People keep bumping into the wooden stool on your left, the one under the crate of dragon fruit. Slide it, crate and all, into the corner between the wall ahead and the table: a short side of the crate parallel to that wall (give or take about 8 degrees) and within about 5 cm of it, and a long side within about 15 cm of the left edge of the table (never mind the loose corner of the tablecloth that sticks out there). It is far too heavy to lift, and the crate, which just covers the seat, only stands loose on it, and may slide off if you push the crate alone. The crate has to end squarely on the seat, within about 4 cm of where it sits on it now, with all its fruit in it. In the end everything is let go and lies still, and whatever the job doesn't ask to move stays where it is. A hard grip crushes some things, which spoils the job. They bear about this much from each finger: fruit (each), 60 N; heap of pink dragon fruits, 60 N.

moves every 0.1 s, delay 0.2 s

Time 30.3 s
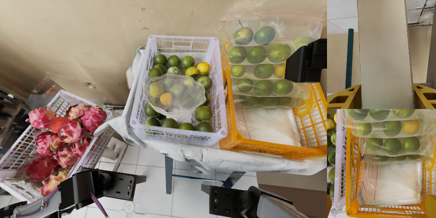C565 R571563291504588547599501490093 L379724246526556579404504528043

L524493569527484500490
L523494567525484500490
L522493564525484500490
L523492560524485500490
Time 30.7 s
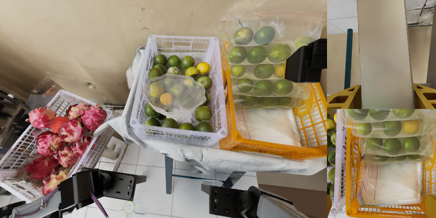C565 R571563291504588547599501490093 L380724247524557579404503527043

L525492564525485500490
L527492571527485500490
L526493568525484500490
L527493571526485500490
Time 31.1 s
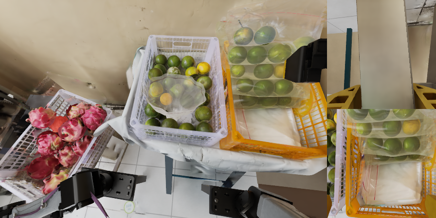C565 R571563291504588547599501490093 L381724248524556579404503527043

L526493569525485500490
L529493577527485500490
L526495571525485500490
L529494580527484500490
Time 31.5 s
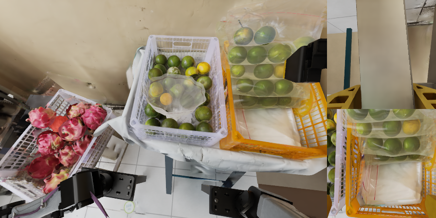C565 R571563291504588547599501490093 L381724248524556579404503527043

L526496574525484500490
L528495581527484500490
L525497575525484500490
L527497583527483499490
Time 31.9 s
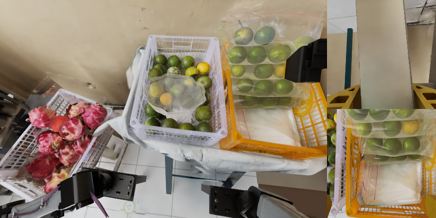C565 R571563291504588547599501490093 L382724249524557579404503528042

L524498578525483500490
L500500500500500500490
L500500500500500500490
L498500498
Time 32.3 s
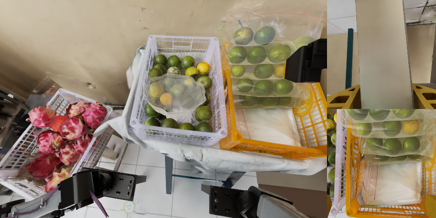C565 R571563291504588547599501490093 L382724250525557579404503528042

L497500497
L496500497
L497500497
L497500497
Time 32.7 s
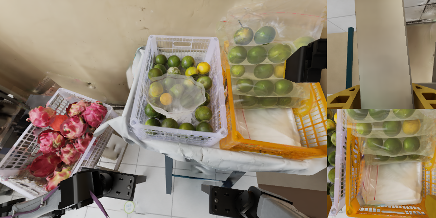C565 R571563291504588547599501490093 L383724251526556579404503529041

L496500497
L497500497
L497496499502497499490
L497492503504495498490
L498489507506493498490
L499485511509492498490
